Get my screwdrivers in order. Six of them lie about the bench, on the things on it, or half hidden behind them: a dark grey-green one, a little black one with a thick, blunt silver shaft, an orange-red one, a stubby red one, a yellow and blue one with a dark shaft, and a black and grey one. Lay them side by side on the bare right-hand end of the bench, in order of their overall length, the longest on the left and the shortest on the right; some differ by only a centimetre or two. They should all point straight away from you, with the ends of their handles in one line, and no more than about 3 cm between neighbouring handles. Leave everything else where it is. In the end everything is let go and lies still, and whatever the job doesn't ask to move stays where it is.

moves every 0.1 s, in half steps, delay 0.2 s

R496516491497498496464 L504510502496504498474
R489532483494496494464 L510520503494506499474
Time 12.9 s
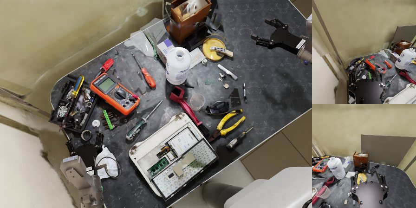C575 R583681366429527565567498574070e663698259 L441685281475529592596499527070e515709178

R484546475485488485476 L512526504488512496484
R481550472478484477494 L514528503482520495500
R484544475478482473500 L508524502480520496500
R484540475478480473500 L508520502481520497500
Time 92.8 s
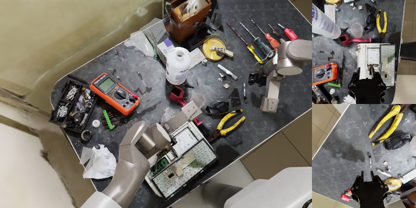C575 R593729332501600509401500511027e668641310 L508718283523596517560500420043e457620205

R487504466508474502500
R491506470504478500500e495488504
R494504477503484499500e493484505
R492502489504490500500
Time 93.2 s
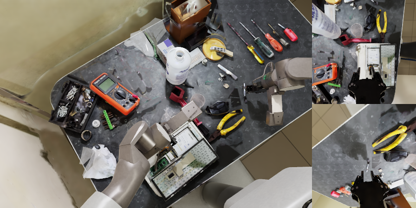C575 R591730325498599513400500492027e668640310 L508718283523596517560500420043e457620205

R492506494504494500500
R495512493
R496514491
R498512492500496500500
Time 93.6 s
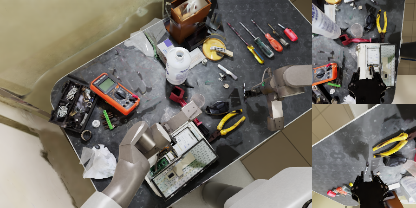C575 R589731323498599516401500487027e667639311 L508718283523596517560500420043e457620205

R498508495
R500504496e495490504
Re495488504
R499496502
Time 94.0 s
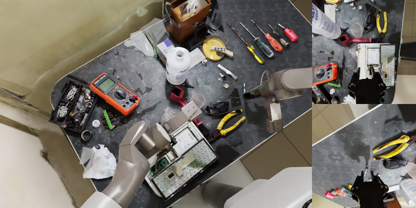C575 R589733322498599515401500485027e666639312 L508718283523596517560500420043e457620205

R497498501
hold
hold
hold
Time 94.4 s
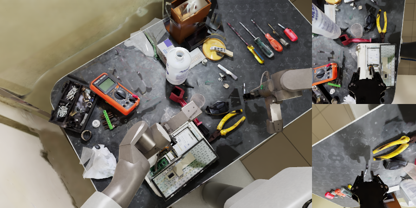C575 R589733322498599516401500485027e665638313 L508718283523596517560500420043e457620205

R497516505
R496530507
R502536505500502500500
R503530504
R503524504
R501514503
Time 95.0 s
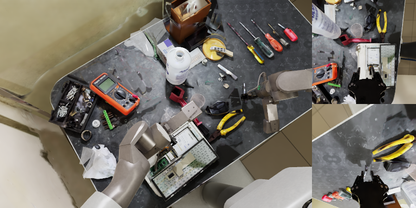C575 R588738323497599516401499486027e663639314 L508718283523596517560500420043e457620205

R502512501
R501514503e486494509
R503518504e485494510
R502516505
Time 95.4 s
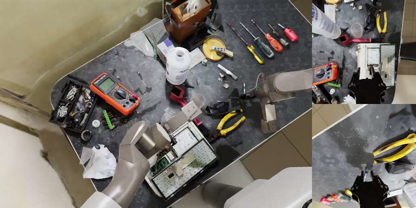C575 R588741323497599516401499486027e662640314 L508718283523596517560500420043e457620205

R500512504
R501508503501502498473
R502504501501502498474
R503504499498500499485
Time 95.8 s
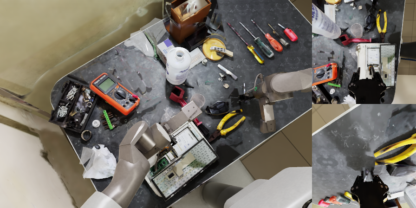C575 R588743324497599516401499486015e660639316 L508718283523596517560500420043e457620205

R503502499498500499490
R503502499500500500490
R503502499500500500490
hold
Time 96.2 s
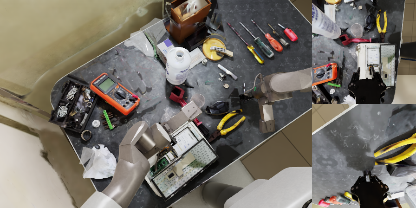C575 R588743324497599516401500486011e660639316 L508718283523596517560500420043e457620205

hold
R503484499
R503468499
R501446507
R501432514
R517440532
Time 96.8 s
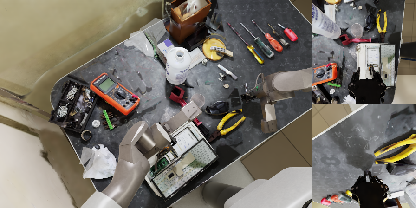C575 R589739323499599515401501486011e663638314 L508718283523596517560500420043e457620205

R532454546504498502490
R544472558502498501490
R547480561
R549488562502498501490
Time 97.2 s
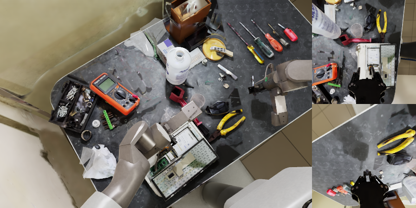C575 R595730330498599515401500483011e670636309 L508718283523596517560500420043e457620205

R547492561502496501490
R549496562502496501490
R549496560502496501490
R549496560502494501490
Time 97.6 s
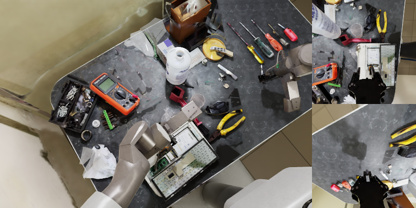C575 R604729341497599515402500480010e676637303 L508718283523596517560500420043e457620205

R549494560502494501490
R551494561502494501490
R549496560502492501490
R550496559502492501490
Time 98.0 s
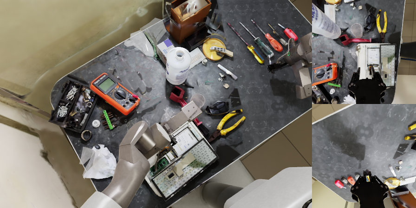C575 R614729352496599515404500474010e679638301 L508718283523596517560500420043e457620205

R550496559502492501490
R552496560502490501490
R552496560503488499490
R551496557501488498490
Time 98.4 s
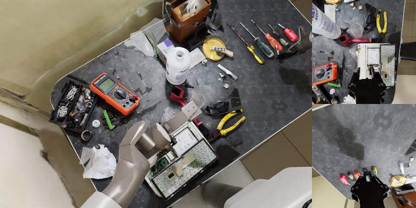C575 R624729363494599515406499466010e679638300 L508718283523596517560500420043e457620205

R550496556500488500490
R550498559500488500490
R551498557501488498490
R550498556501486498490
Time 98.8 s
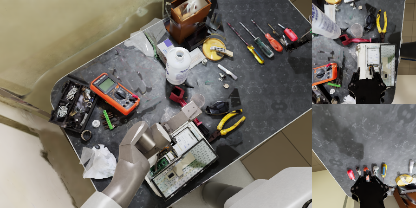C575 R634729375492599514410499457010e677637302 L508718283523596517560500420043e457620205

R550500554500484500490
R551502557501484498490
R553504558501484498490
R551506557501482498490
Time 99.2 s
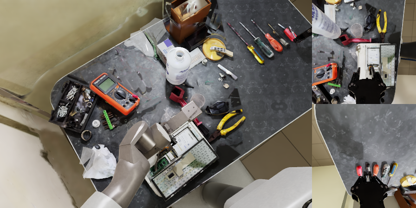C575 R644729385490599513416499446010e672636307 L508718283523596517560500420043e457620205

R551520550502484496490
R543530539500488496490
R531528523497494496490
R517530511e477530513
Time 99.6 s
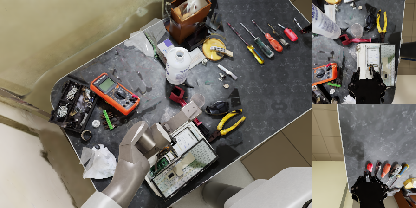C575 R652732395488598513423499436010e664637313 L508718283523596517560500420043e457620205

R506532506e488530505
R499532502
R499526502
R500514500
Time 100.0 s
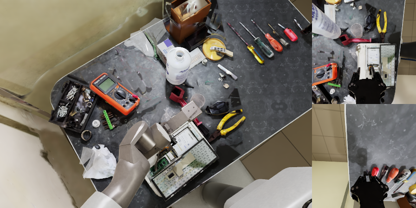C575 R655738397489599512423500436010e658642316 L508718283523596517560500420043e457620205

R497510501
R496512503
R497514501
R499514502
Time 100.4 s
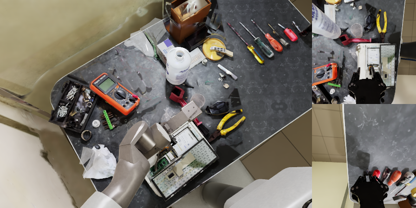C575 R655741397489599512423499436010e657644317 L508718283523596517560500420043e457620205

R499514502
R497508501502498501514
R497502501502498501508
R497500501500500500506
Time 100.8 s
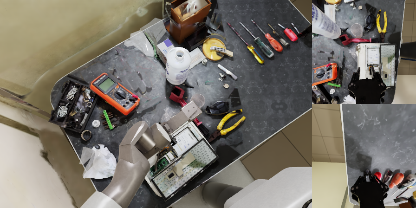C575 R655743397490599512423500436012e656646317 L508718283523596517560500420043e457620205

R497500501
hold
hold
hold
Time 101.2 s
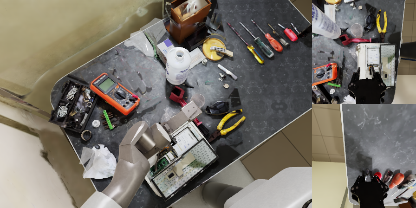C575 R655743397490599512423500436019e657645317 L508718283523596517560500420043e457620205

R499454502
R499408502
R499400506
R497420505
R498440504
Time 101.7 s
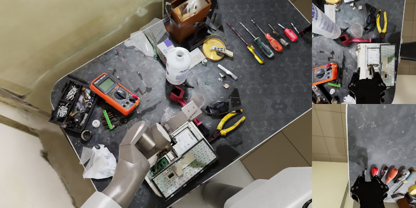C575 R655731397490599512424500436019e660639316 L508718283523596517560500420043e457620205

R500448504
R501472503
R502490501
hold
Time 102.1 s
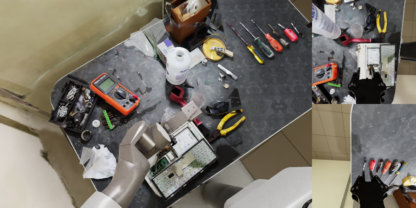C575 R654721397489599512424500435019e663635314 L508718283523596517560500420043e457620205

R504500500
hold
hold
hold
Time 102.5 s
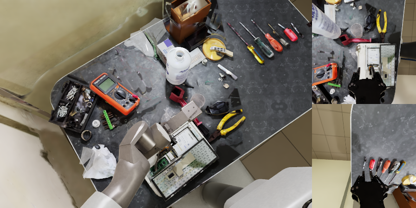C575 R655721397489599512424500436019e663634314 L508718283523596517560500420043e457620205

hold
hold
hold
hold
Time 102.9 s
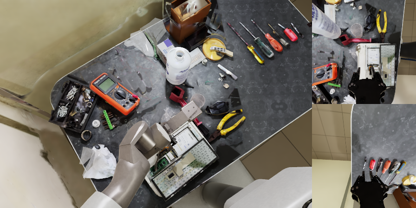C575 R655721397490599512423500436019e663634314 L508718283523596517560500420043e457620205

hold
hold
hold
hold
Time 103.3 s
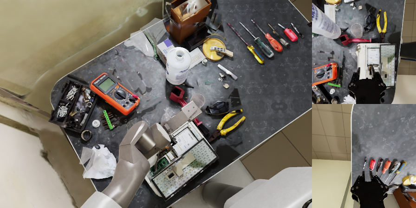C575 R655721397490599512423500436019e663634314 L508718283523596517560500420043e457620205

hold
hold
hold
hold
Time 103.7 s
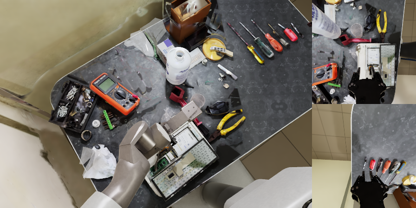C575 R655721397490599512423500436019e663634314 L508718283523596517560500420043e457620205

done
